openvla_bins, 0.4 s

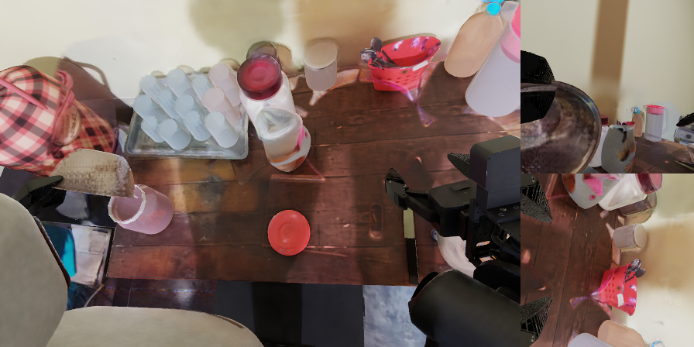R 284 -23 523, 1 -51 86, 96 -24 -15, 92. L -376 16 544, 78 -63 3, 29 41 87, 5. Camera 716, -24 -35 -91

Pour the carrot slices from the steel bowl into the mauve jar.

128 128 128 128 128 128 255 136 89 134 74 121 146 0
